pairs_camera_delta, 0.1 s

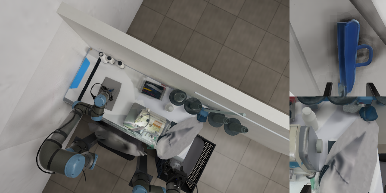R 192 420 1024, 23 -38 90, 88 47 -3, 88. L -308 -42 1398, -3 -24 97, -55 -81 -21, 44. Camera 1615, 0 -4 -100

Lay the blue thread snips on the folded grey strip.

L: position x=+0 y=-4 z=-69 rotation rx=+0.3 ry=+0.1 rz=+0.0 grip=+1
